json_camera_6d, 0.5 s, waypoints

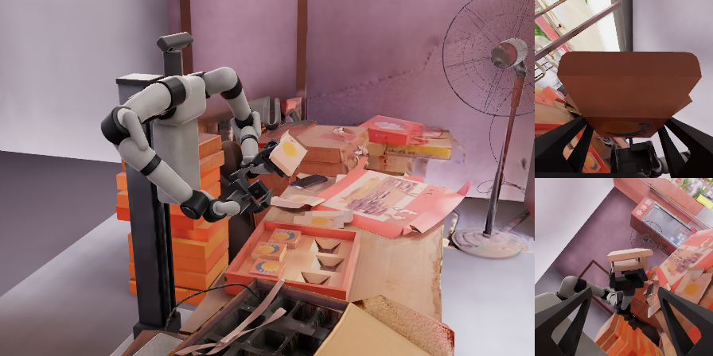R -20 4 1692, 57 -58 58, 63 76 15, 89. L 65 -79 1807, 39 -26 -88, -73 -67 -12, 80. Camera 824, 0 -94 -34
{"right": {"position": [-0.020, 0.004, 1.692], "rotation": [0.526, -0.281, -0.803, 0.629, 0.764, 0.145], "gripper": 0.089}, "left": {"position": [0.065, -0.079, 1.807], "rotation": [0.561, -0.695, 0.451, -0.732, -0.670, -0.123], "gripper": 0.080}}

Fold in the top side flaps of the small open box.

{"right": {"position": [-0.008, -0.006, 1.706], "rotation": [0.526, -0.272, -0.806, 0.621, 0.771, 0.145], "gripper": 0.089}, "left": {"position": [0.055, -0.077, 1.805], "rotation": [0.600, -0.590, 0.540, -0.635, -0.762, -0.128], "gripper": 0.077}}
